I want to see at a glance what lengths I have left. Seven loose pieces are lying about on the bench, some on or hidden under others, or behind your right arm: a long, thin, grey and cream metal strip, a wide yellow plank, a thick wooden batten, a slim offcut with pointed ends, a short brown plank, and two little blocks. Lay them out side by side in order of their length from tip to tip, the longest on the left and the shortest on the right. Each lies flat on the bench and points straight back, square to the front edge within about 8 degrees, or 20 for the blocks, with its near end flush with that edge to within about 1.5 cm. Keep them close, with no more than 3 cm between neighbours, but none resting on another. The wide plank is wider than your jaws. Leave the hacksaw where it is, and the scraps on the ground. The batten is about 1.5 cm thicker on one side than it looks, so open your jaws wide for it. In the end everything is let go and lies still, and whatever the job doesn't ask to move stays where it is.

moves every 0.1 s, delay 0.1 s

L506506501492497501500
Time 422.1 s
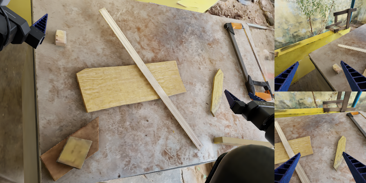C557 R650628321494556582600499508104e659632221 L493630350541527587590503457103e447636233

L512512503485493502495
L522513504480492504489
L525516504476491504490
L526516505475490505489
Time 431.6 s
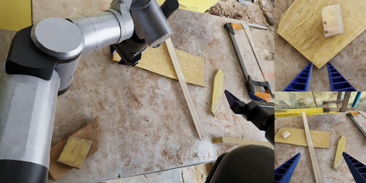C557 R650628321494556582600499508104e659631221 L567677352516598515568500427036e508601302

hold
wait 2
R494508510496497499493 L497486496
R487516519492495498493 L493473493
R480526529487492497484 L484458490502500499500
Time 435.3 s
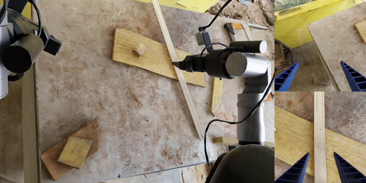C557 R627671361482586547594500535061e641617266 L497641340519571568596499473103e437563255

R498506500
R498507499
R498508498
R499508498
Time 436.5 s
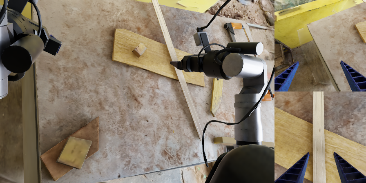C557 R627673362482586549594499535061e641618266 L497641340519571568596499473103e437563255

R499501499
R499501499500500500460
R499502499500500500460
R499501499500500500460
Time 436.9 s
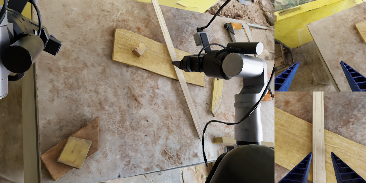C557 R627673362483586549594499535029e641618266 L497641340519571568596499473103e437563255

R499501499500500500472
R499501499500500500474
R500501500500500500474
R500501500500500500474
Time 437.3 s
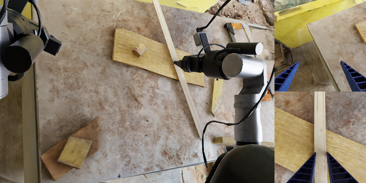C557 R627673362483586549594499535028e641618266 L497641340519571568596499473103e437563255

hold
R499486499
R497471498
R478465493500501500490
R460469486501503500490
R446483480501502499490
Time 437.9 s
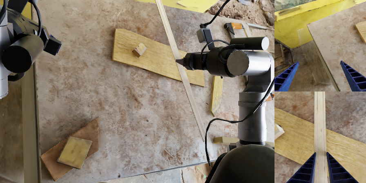C557 R619663358484587548595500531028e640618266 L497641340519571568596499473103e437563255

R443494477500502499490
R440498476500502500490
R442497476500503500490
R442497476500502500490
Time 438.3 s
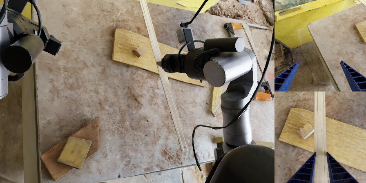C557 R599663349487587547596500526028e635622267 L497641340519571568596499473103e437563255

R442497476500502500490e479500510
R442496477500503500490e477495512
R443496477500502499490
R442499476500502499490
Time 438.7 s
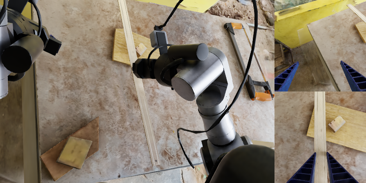C557 R573663338490588546598501520028e624624270 L497641340519571568596499473103e437563255

R443502476500503499490
R458513483e480493508
R474523490500501500490e495493505
R494517498
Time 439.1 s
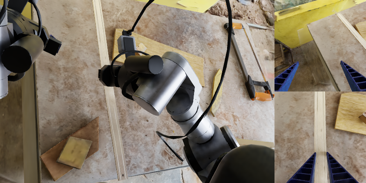C557 R555668330491588546599501517028e613624273 L497641340519571568596499473103e437563255

R498504500
R499498502
R500498502
R500498502
R499498502
R500498502
R500498501
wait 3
R500511502
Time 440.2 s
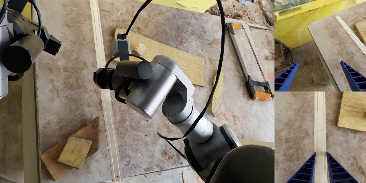C557 R554670330492588546599500517028e614623273 L497641340519571568596499473103e437563255

R499522504
R501524501
R500517499e506493503
R499509499500500500514e507487507
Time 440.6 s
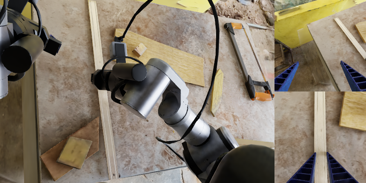C557 R554676331491588546599501516028e614625272 L497641340519571568596499473103e437563255

R503504501500500498514
R502501500500500499512
hold
R501501499
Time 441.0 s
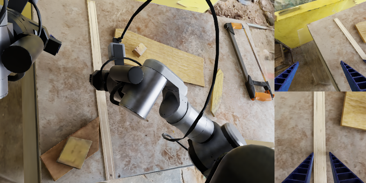C557 R554677332492588547599500516040e615622274 L497641340519571568596499473103e437563255

R501502499
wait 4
R500485500
R500470500
R509453508501501501505
R519449514502502500505e516464513
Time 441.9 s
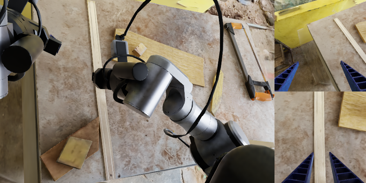C557 R556668331492589545599500516042e618617276 L497641340519571568596499473103e437563255

R537465525504504500512e529470507
R548484532505504500510
R555498532504505500515
R554499532504506501511
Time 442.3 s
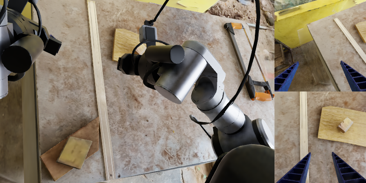C557 R571659341495586550599499511055e627610277 L497641340519571568596499473103e437563255

R555500532503506500516
R555499533503506500511
R555499533504506501515
R555499533504506501510
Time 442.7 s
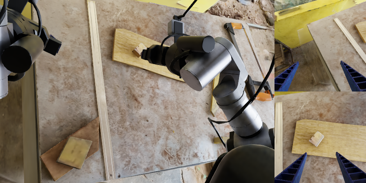C557 R596659356499583556600499503076e637608273 L497641340519571568596499473103e437563255

R555500532504507500515
R555499532504507500511
R556500533503506500515
R557501533503506501510
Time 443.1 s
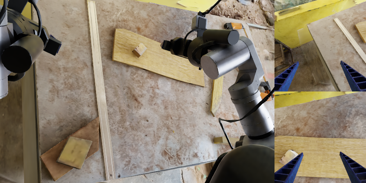C557 R615659367503580559600499496093e641607271 L497641340519571568596499473103e437563255

R549509532503505501509
R541520530502504501505
R525522521
R516517513
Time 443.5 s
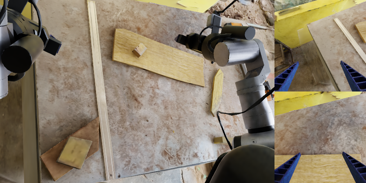C557 R634665379506579562600500491103e638605273 L497641340519571568596499473103e437563255

R505507507
R500501503
R498498502
R497498502
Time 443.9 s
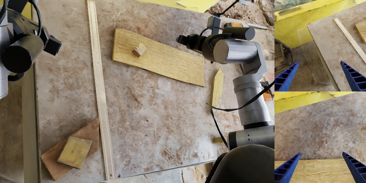C557 R638668381507579561599500489103e634605275 L497641340519571568596499473103e437563255

R497498501
R497499501
R498499501
hold
hold
